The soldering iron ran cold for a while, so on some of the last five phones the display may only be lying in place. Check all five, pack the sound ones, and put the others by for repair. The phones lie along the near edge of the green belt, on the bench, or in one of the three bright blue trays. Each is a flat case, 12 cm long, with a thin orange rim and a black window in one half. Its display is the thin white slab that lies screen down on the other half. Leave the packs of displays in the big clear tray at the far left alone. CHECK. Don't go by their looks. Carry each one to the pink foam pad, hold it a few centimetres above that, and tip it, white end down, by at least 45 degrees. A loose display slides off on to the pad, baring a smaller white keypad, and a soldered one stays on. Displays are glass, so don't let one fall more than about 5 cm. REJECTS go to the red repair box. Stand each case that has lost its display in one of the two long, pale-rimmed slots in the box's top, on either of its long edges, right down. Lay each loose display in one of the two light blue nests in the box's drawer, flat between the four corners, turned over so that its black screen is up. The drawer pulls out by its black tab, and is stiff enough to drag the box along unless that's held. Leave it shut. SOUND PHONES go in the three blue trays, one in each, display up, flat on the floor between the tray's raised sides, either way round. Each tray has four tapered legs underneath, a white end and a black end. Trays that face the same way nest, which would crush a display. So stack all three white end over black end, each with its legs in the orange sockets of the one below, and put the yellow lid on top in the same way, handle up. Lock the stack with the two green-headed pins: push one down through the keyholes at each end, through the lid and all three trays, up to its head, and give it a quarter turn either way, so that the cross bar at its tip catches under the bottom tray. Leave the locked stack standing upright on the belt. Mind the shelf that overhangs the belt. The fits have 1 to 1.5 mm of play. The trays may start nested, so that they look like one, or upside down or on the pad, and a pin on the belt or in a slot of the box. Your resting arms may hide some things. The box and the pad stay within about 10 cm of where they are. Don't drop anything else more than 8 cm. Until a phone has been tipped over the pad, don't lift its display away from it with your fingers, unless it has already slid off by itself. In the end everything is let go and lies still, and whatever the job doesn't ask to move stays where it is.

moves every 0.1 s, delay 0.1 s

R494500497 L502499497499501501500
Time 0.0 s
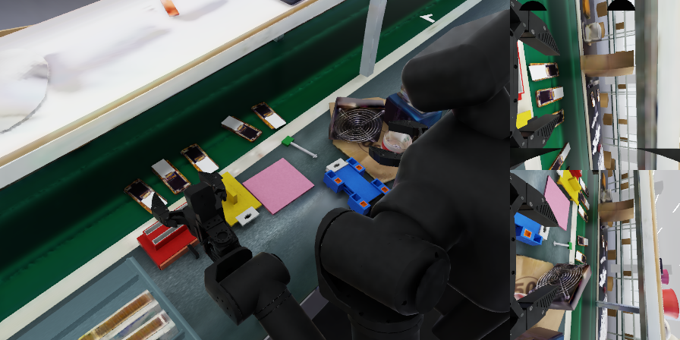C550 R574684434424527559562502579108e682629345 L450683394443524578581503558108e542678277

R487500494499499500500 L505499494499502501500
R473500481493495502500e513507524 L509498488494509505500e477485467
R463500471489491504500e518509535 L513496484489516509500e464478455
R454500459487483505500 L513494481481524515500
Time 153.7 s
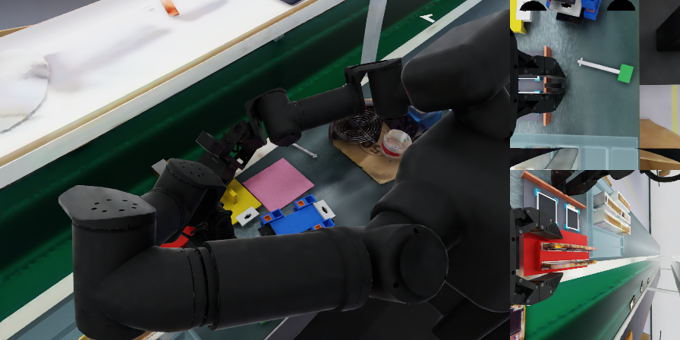C550 R451706383438555444432499573061e575645429 L477713347499600501427500431018e464592292

R500499500499500500488 L499500501500500500492
R500499499500500500488 L500500500500500500492
R500499499500500500488 L500500500500500500492
hold
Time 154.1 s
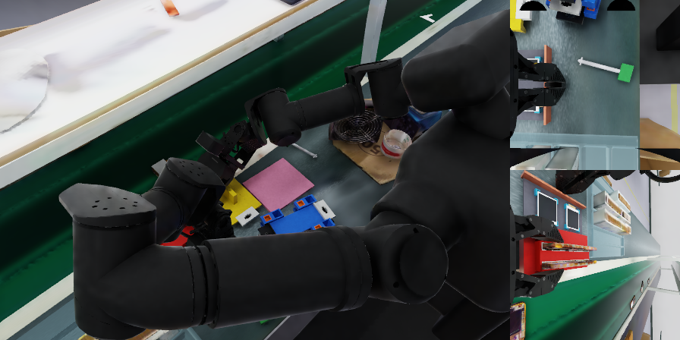C550 R451706383438555444432499574054e575645429 L476713347499600501427500431009e464592292

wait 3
L498500502
L496500504
L491500510
L487500514
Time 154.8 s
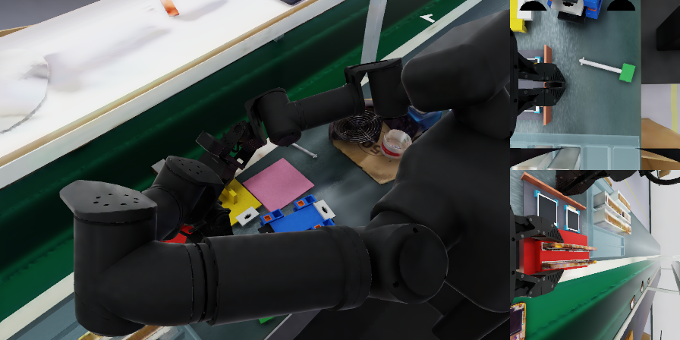C550 R451706383438555444432500574054e575645429 L475713348499600501427500431009e464592294

L483500519
L481500521
L480500522
L480500522
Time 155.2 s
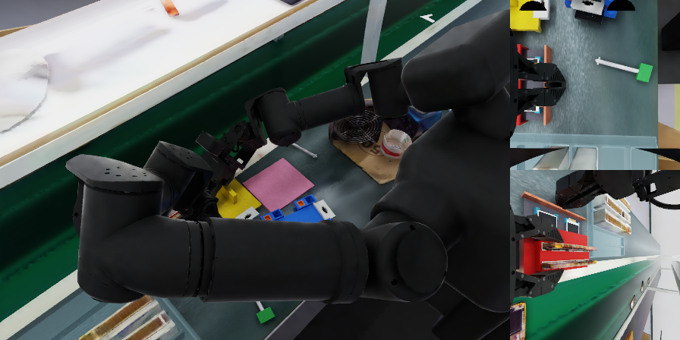C550 R451706383438555444432500574054e575645429 L469713355499600500427500431009e464590302

L481500520
L483500518
L488500513
L492500509
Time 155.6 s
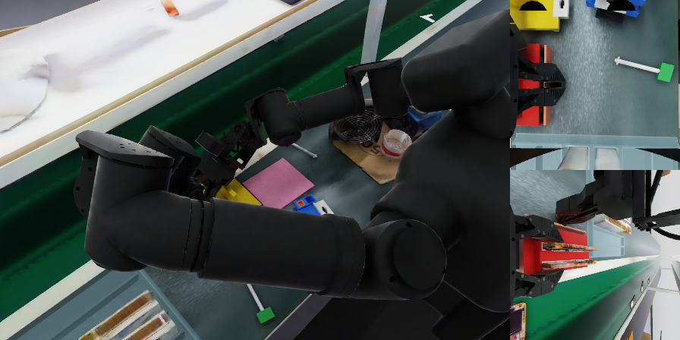C550 R451706383438555444432499574054e575645429 L463713362499600500427500431009e464590310

L496500505
L498500503
L498500502
L498500502
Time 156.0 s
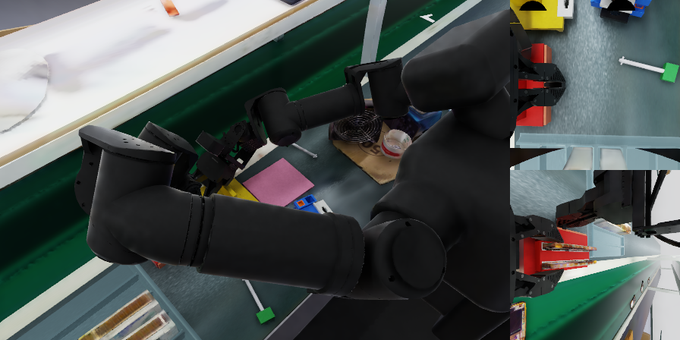C550 R451706383438555444432499574054e575645429 L462713363499600500427500431009e464591312

L498500502
L498500502
L498500502
L498500502
L497500503
L496500504
L495500505
L495500506
L494500507
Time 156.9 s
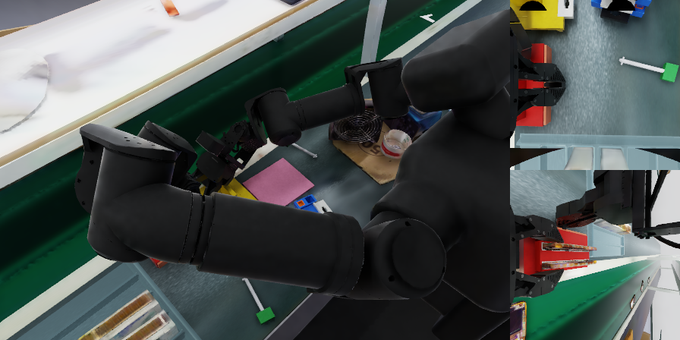C550 R451706384438555444433499574054e575645429 L461713363500600500427500432009e464591312

L493500507
R501500497 L500500500500500500492
R501500497 L500500500
R501500497
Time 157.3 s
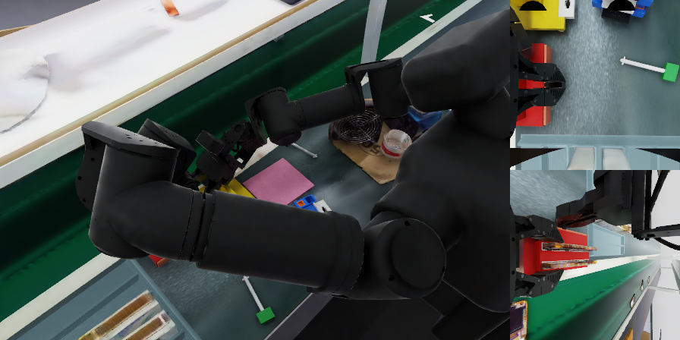C550 R451706384438555444433499574054e575645429 L461713364500600499427500432009e464591313

R501500497
R501500497
R501500497499499500522 L499500501500500500527
R501500497499499500522 L499500501500500500527
R500501499500500500519 L499500500500500500523
R500503505501501499508 L500500499500500500510
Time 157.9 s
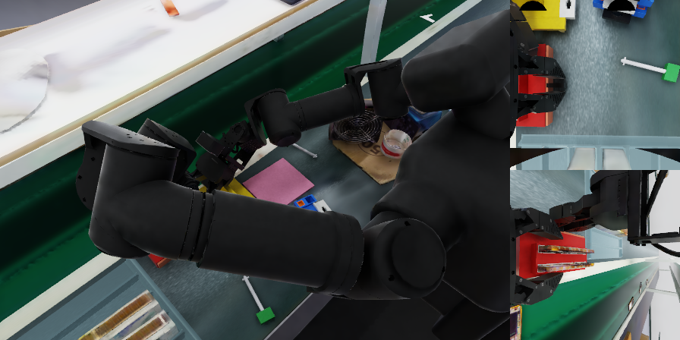C550 R451705382439554442432500573070e575645428 L461713364500600500427500432029e464591314

R500503505
R500502504
R500501502
hold
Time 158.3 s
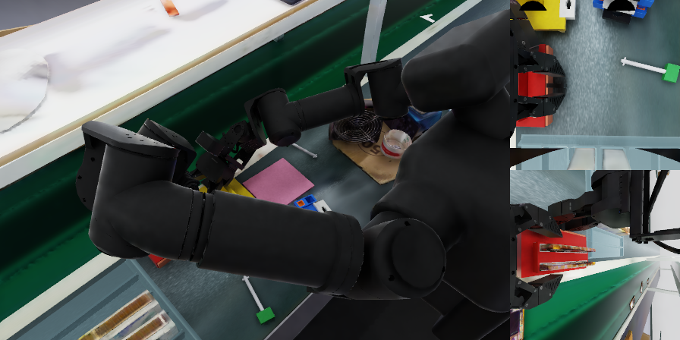C550 R451706383439555443432500573074e575645429 L461713364500600500427500432035e464591313

R503498503 L500496499
R505496505 L500492500
R511489511 L499481500
R516484516 L499473500
R521479522 L499465501
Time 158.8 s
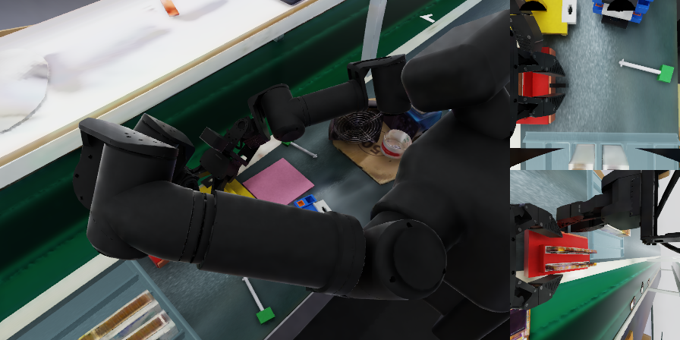C550 R455704385439555443432500573074e579644433 L461708364501600500427500432035e465588312

R523477523 L499461500
R535477529 L505465517503493503500
R547479535 L512472533506486505500
R543486533 L515481540512475506507
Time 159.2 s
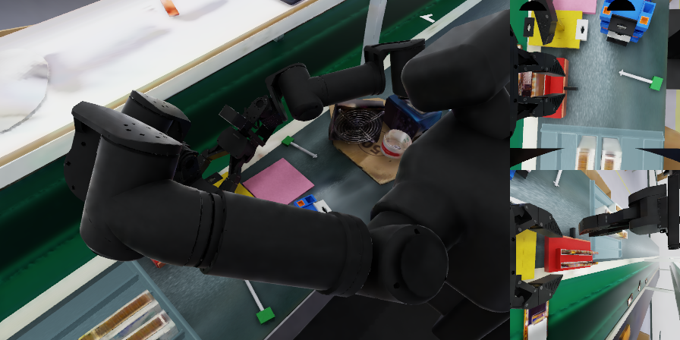C550 R467695395439555443432500573074e590640443 L462694369498600502432500426035e466582307

R534489524 L512485542518467506507
R527489517e530499509 L510490539522464501511
R525490518e528499507 L509492539524465498508
R524491516 L504496538524466495511
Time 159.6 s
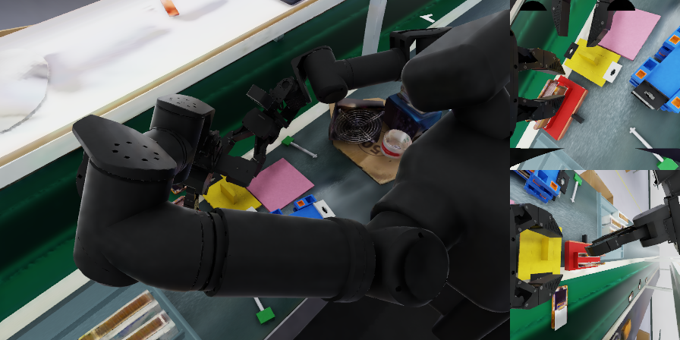C550 R480691406439555443432500573074e606638451 L465689386486596525474521406044e466582300

R524492516 L504500536524467491508
R522491515 L497504533524467488511
R521492515 L495506531524468486508
R521492514 L491509529523468484510
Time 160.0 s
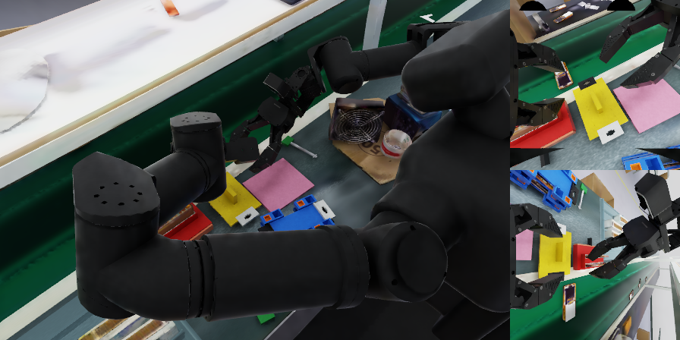C550 R490688412439555443432500573074e615635454 L463688402478584549524554419056e464593297

R521493514 L489510527522468483507
R519493513 L484511524521467482509
R519493512 L483511522520467480507
R518493512 L481513519518466479508
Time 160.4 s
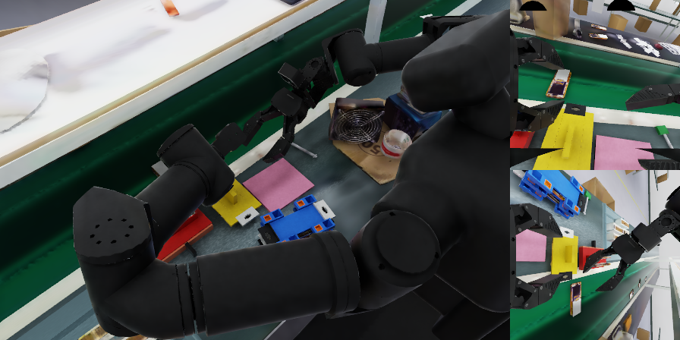C550 R498686418439555443432500573074e624632455 L458692412470572563568562462066e462607297

R518493512e519498499 L480514517517466478506
R517493512e518499498 L482515515516466478500
R516494512 L481516512515466477500
R517494512 L482517511513466477500
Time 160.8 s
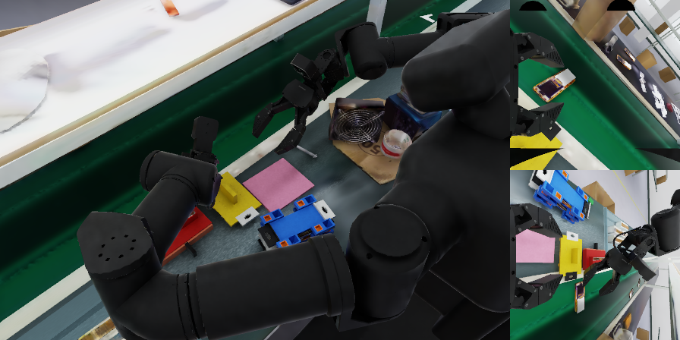C550 R505683423439555443432500573074e631631455 L450696418460566563591539516072e463618299

R518493512 L480517509511465477500
R523492515 L481519509509470479500
R526491518 L480521508507474482500
R522493516 L486517504503485490500
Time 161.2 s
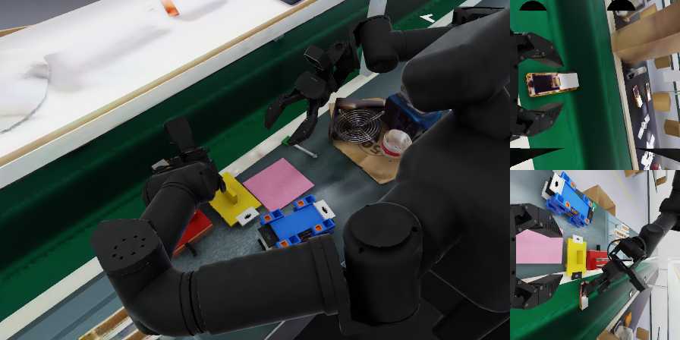C550 R513680428439555443432500573074e638627455 L442703422454571554579505561072e464627304

R516494512 L494511502501496497500
R508497505 L498505500
R502498502 L500502500
hold
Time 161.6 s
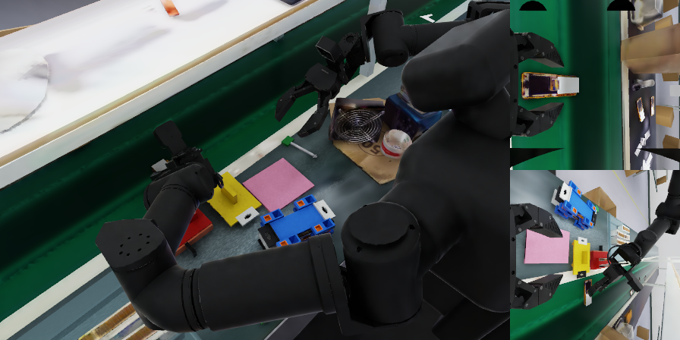C550 R518679433439555444432500574075e644625455 L439707422454572552574500567072e465630306

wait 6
L500503501
L499506502
L497515503
L495521504499499500500
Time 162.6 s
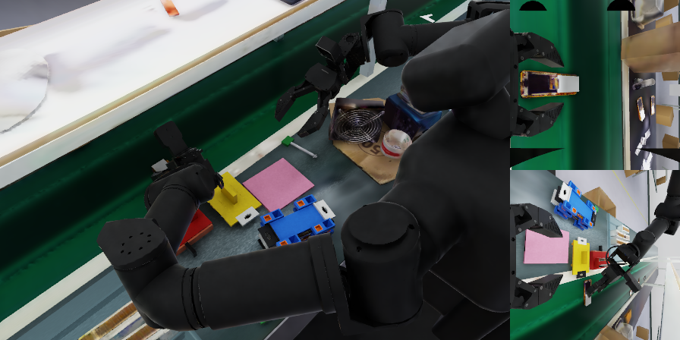C550 R518678433439555444432500574075e644625455 L439709424454572552574499567072e465630307

L496518502
L496511502
L497505501500499500467
L499502499500500500467
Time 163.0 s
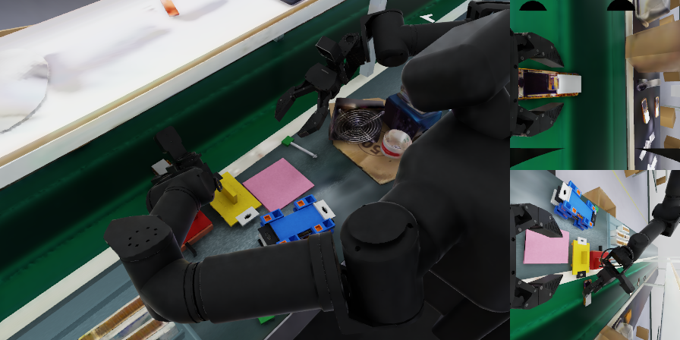C550 R518678433439555443432500573075e643625455 L438714425454572551574500567069e466633310

L500501499500500500474
L499501499500500500488
L499500499500500500488
L499500499500500500488
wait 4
L503495497
L507489495
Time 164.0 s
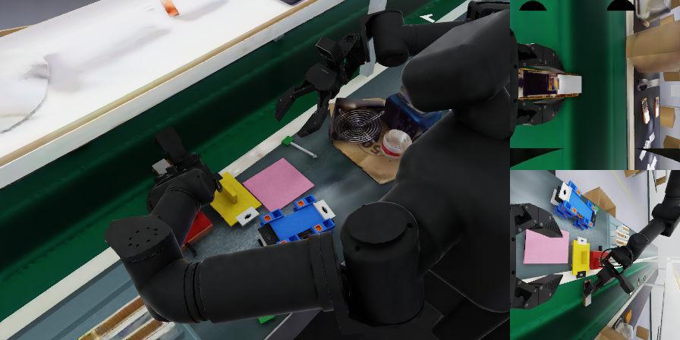C550 R518678433439555443432500573075e643625455 L438714424454572551574499567052e466633310

L519475491
L529463488500502500490
L542454486501507500490
L548449485501510500490
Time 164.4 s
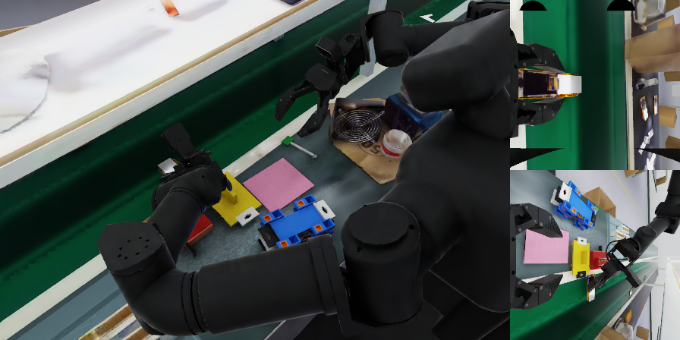C550 R518678433439555443432500573075e643625455 L446705419454573551575501566052e465629303

L553451483501513499490
L554452484502516500490
L557458483502518500490
L561462483501519500490
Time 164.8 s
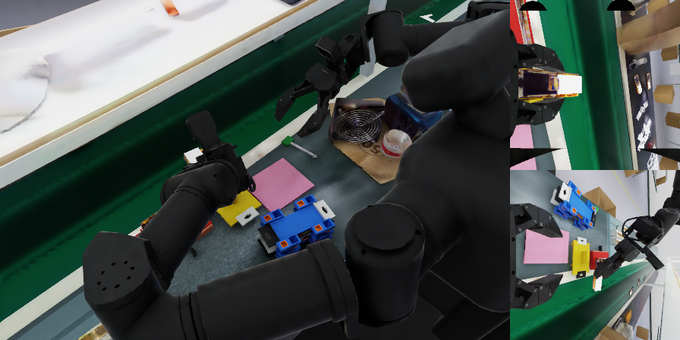C550 R518678433439555443432500573075e643625455 L467688411465573559586500551052e464621292

L565478485501523500490
L567492488501527500490
L557524492500528500490
L547545499500528500490
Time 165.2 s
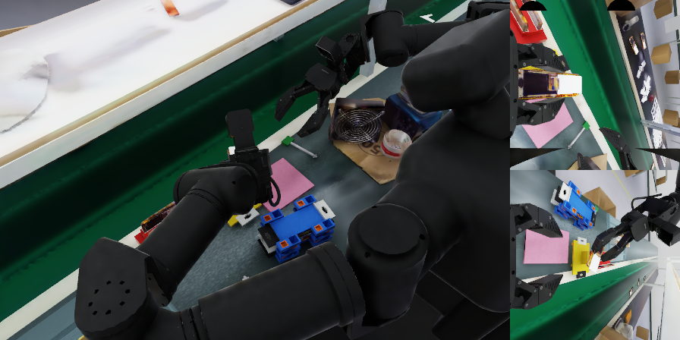C550 R518678433439555443432500573075e643625455 L493682407487572569598500518052e465617286

L538563500498525500490
L533565503498523500490
L527541501491514500490
L523516498484505502490
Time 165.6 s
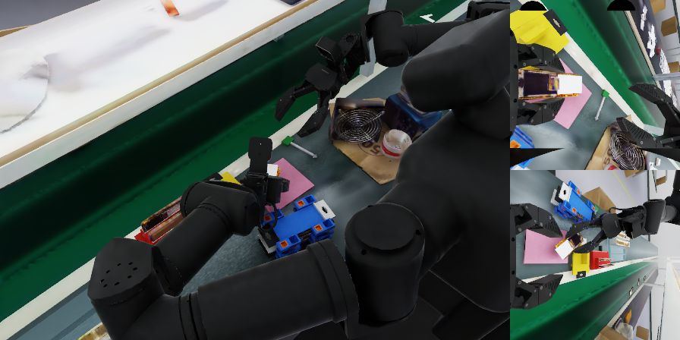C550 R518678433439555443432500573075e643625455 L508704408511574566599500484052e464622294

L514490507481502505490
L504483511478502507490
L497479517476501508490
L496481518474501508490
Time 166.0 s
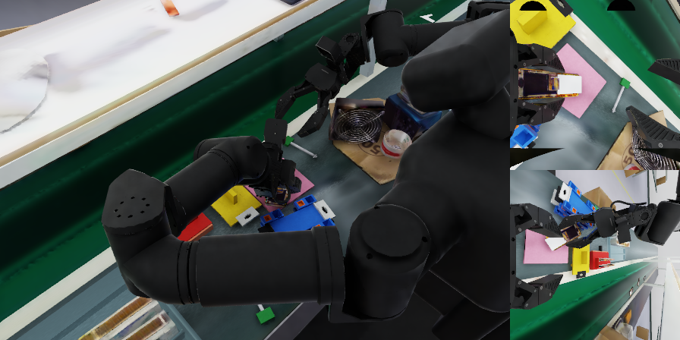C550 R518678433439555443432500573075e643625455 L514705406510592538598498481052e464616316

L495484517479500507490
L494489514484500506490
L495494508486500505490
L498494509487500504490
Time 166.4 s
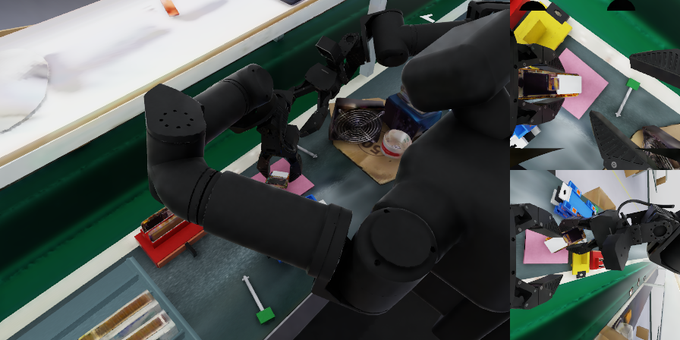C550 R518678433439555443432500573075e643625455 L514699410503600509598499480052e472605342

L498495508489499503490
L499496507491499503490
L498498505494500502490
L499498504496500501490
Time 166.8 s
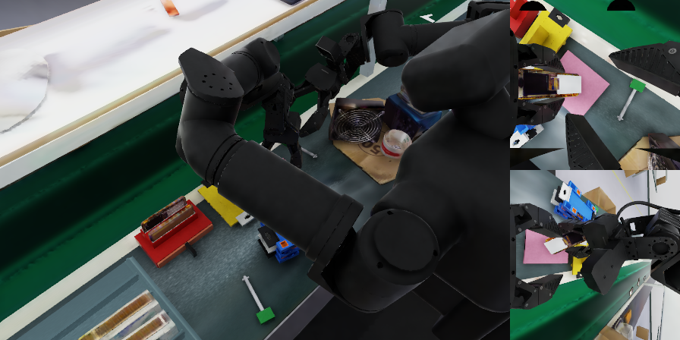C550 R518678433439555443432500573075e643625455 L514698413499600494598499481052e481600355

L499499502
L501499501
hold
L502499500
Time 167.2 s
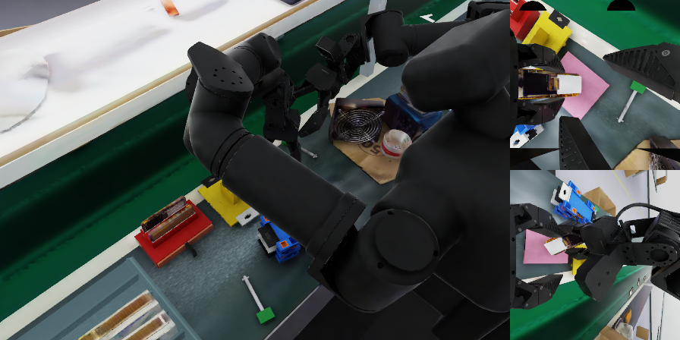C550 R518678433439555443432500573075e643625455 L513698413499600491598500481052e484600357

L502499500
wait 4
L502498495502501499490
L504496490503502498490
L507491484509506490490
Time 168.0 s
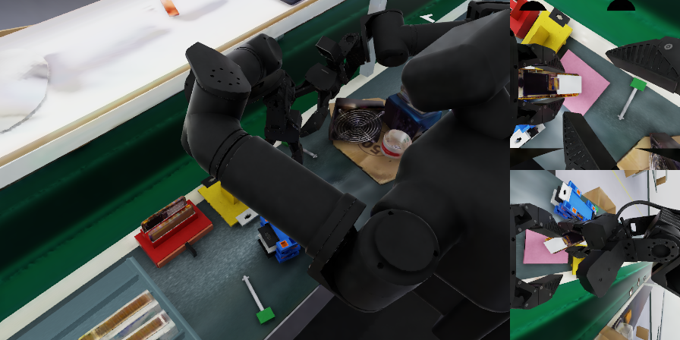C550 R518678433439555443432500573075e643625455 L514697412500600492598499480052e481600354

L511487482515511483490
L514485478519514479490
L520484476521517478490
L519483473522518479490
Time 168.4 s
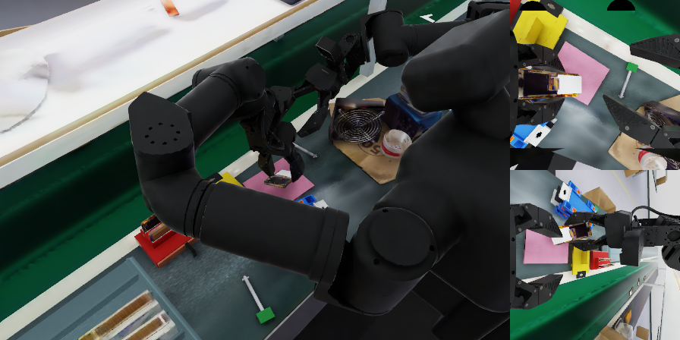C550 R518678433439555443432500573075e643625455 L517693405522597513591485463052e468607332

L518483470521519480490
L518485460521522482490
L517488451522524483490
L515497447517525487490
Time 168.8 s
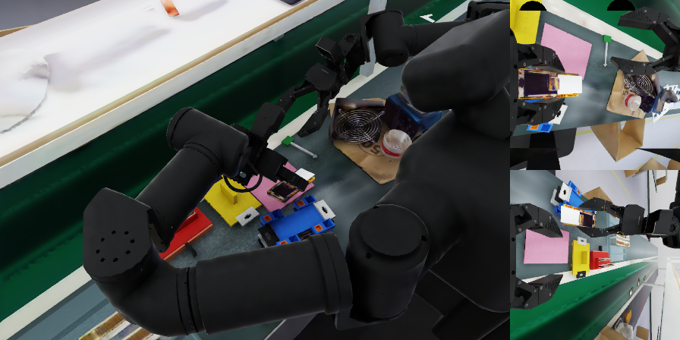C550 R518678433439555443432500573075e643625455 L523686394552579532570481431052e463616299

L510505449512525490490
L506509467506515494490
L500513482501505498490
L501507493
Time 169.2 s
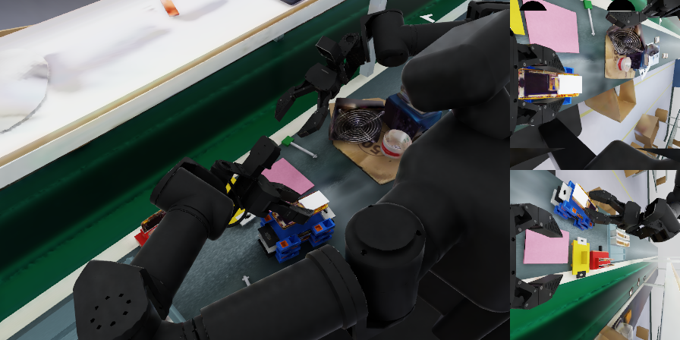C550 R518678433439555443432500573075e643625455 L527687378569568526546487412052e466619282

L500503497
hold
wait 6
L499503500
L498505499
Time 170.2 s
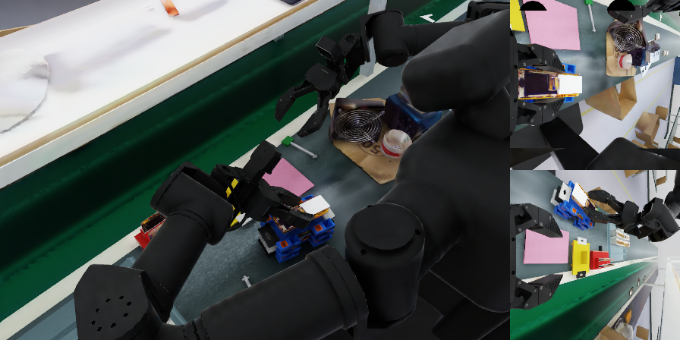C550 R518678433439555443432500573075e643625455 L527688376569568526545487412052e466619281

L498506499
L499506499
L499506500
L500507500
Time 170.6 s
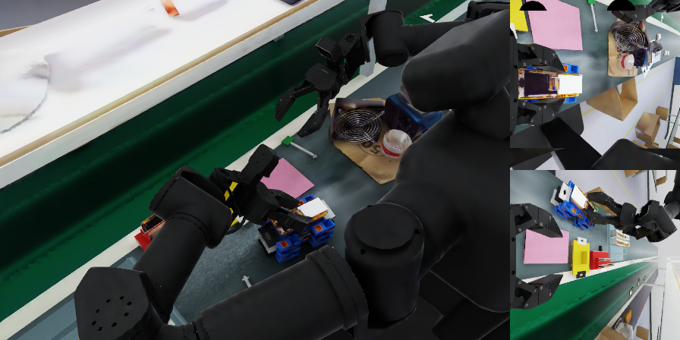C550 R518678433439555443432500573075e643625455 L526691376569568526546487412052e466620281

L501506501
L499503499
L496501499
L496502499498500503490
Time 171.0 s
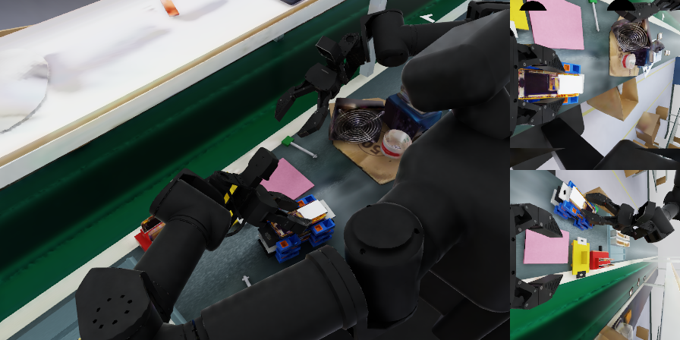C550 R518678433439555443432500573075e643625455 L526692376569567525545486412052e466620281

L498504500496499506490
L500502503498500505490
L498500505
L497501503508500505490
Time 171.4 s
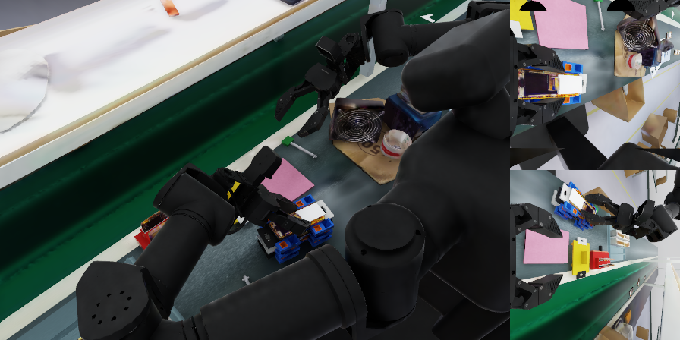C550 R518678433439555443432500573075e643625455 L525694375566572523546485413052e466620282

L498503501514500508490
L501504497509500504490
L503504498
L501503500
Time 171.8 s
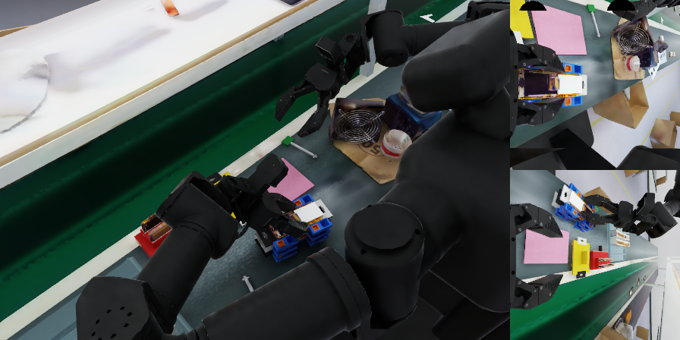C550 R518678433439555443432500573075e643625455 L524694376561573532547500412052e467619277

L501502500
L501502500
L501502500
L501502500
L501502500
L500502500
L500502500
L501502500499500500519
L501502500499500500519
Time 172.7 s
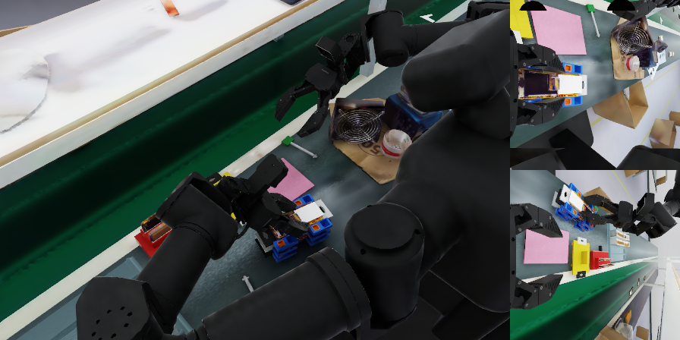C550 R518678433439555443432500573075e643625455 L525695376561573532547500411053e467619277

L500501500500500500516
L500500500500499500507
hold
hold
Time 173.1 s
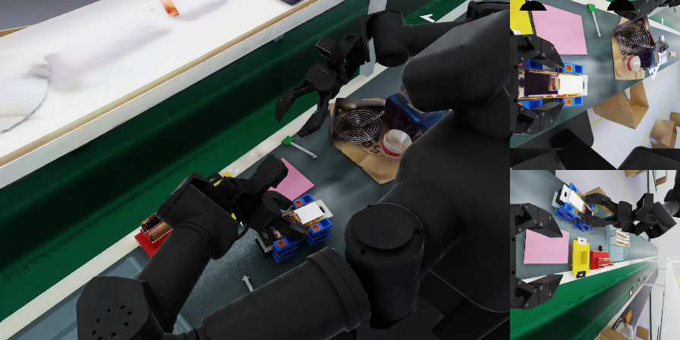C550 R518678433439555443432500573075e643625455 L525695376561573532547499412070e467619278

hold
hold
L498497499
L495494498
L488486495
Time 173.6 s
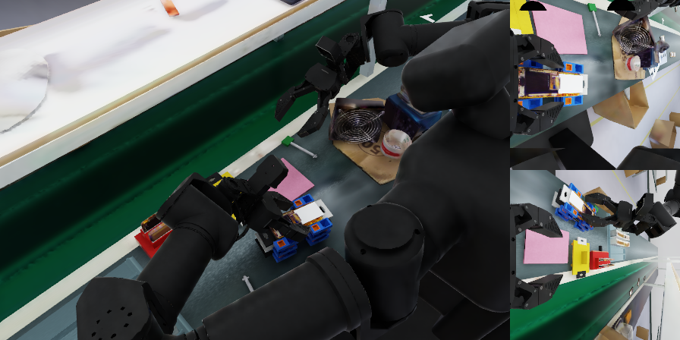C550 R518678433439555443432500573075e643625455 L524695375561573532547499412070e468619277

L483479493
L481477507504503509500
L483479521506507517500
L487486533506515528493
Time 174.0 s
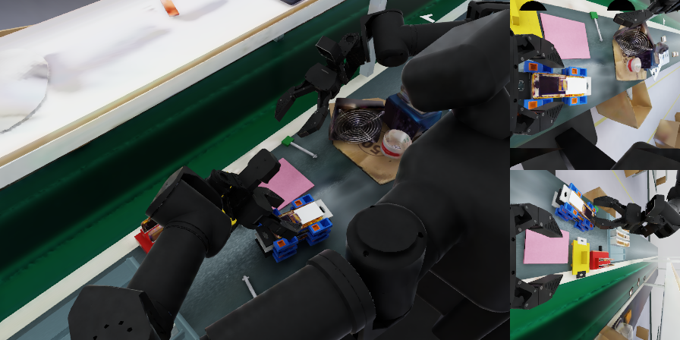C550 R518678433439555443432500573075e643625455 L518688375556577531545503411070e468616276

L488495537506519536493
L486497538504525536487
L480501535500527534491
L468504533498529531487
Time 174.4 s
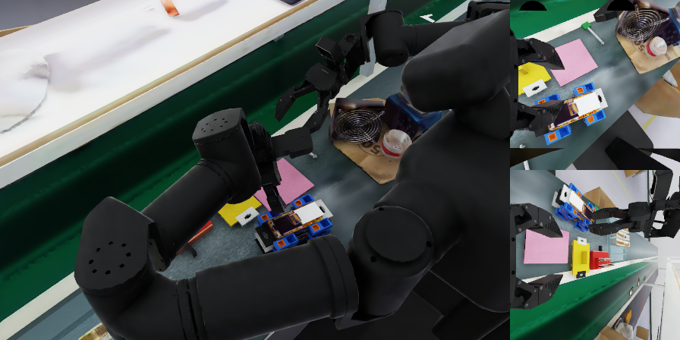C550 R518678433439555443432500573075e643625455 L511687389522595523509522403061e462611298

L462505529496532528491
L454507522496535524490
L453507517496537521493
L455508510496533516500
